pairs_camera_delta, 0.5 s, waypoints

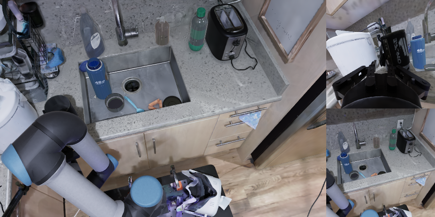R -456 122 1079, -53 -74 42, 81 -31 50, 29. Camera 1251, 0 -49 -87

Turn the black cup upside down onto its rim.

position x=-26 y=-32 z=+18 rotation rx=+0.0 ry=-0.9 rz=-1.7 grip=+1
